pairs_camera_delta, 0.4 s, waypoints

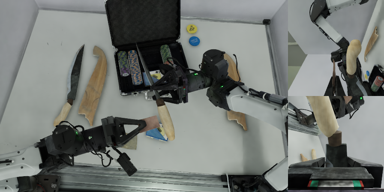R 38 -11 672, -96 27 -5, -16 -68 -71, 41. L -8 75 574, 96 -28 3, 6 31 95, 4. Camera 851, 0 -38 -92

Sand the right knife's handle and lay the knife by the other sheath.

R: position x=+1 y=+2 z=+3 rotation rx=-0.5 ry=+0.3 rz=-0.2 grip=-14 | L: position x=+0 y=+0 z=+0 rotation rx=-0.1 ry=-0.1 rz=+0.0 grip=-4
